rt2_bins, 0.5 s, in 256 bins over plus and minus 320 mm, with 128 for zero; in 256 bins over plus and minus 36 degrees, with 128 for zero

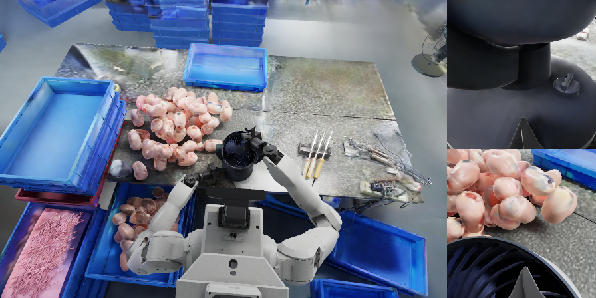R 587 -35 272, 70 59 -41, 65 -76 1, 0. L 497 42 37, 45 -88 -15, -89 -45 -3, 0. Camera -94 35 1304, 50 2 -87, 7 -100 2

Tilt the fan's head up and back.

0 122 125 135 127 130 127 212 128 128 129 128 128 127 255
